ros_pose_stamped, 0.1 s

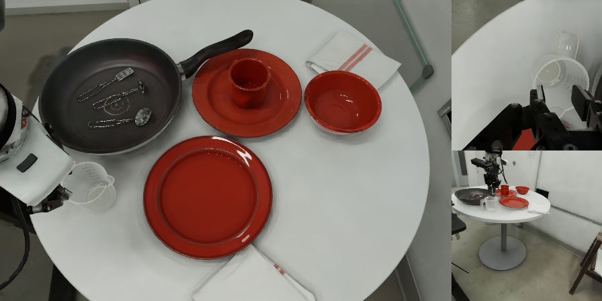R 449 -133 144, -5 10 -99, -9 99 10, 36. Camera 694 -344 640, 4 45 -89, 100 -7 1
pose: {position: {x: 0.4489, y: -0.1327, z: 0.1442}, orientation: {x: 0.046, y: -0.997, z: -0.050, w: 0.025}}
gripper: {position: 0.0364}

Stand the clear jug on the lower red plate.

pose: {position: {x: 0.4515, y: -0.1451, z: 0.1495}, orientation: {x: 0.047, y: -0.998, z: -0.047, w: 0.003}}
gripper: {position: 0.0360}
